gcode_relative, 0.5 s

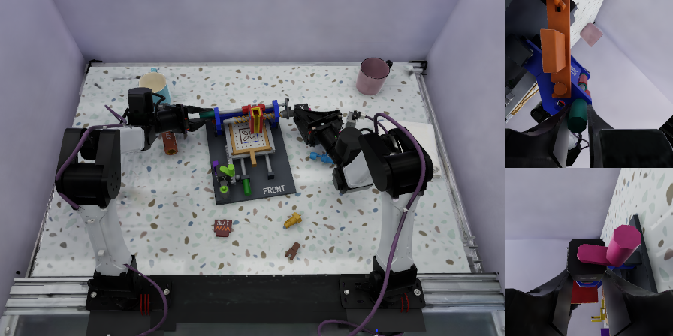R 469 -126 99, 91 42 -3, -2 -2 -100, 36. L 457 127 117, 49 -80 -35, 69 10 72, 18. Camera -168 10 949, 48 0 -88, -1 -100 0

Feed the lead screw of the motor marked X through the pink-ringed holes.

T1 G91 G1 X7.8 Y-1.8 Z11.7 A-0.4 B-1.7 C1.0 S0.0
T2 G91 G1 X-0.4 Y-0.1 Z0.0 A0.0 B0.2 C0.0 S0.0
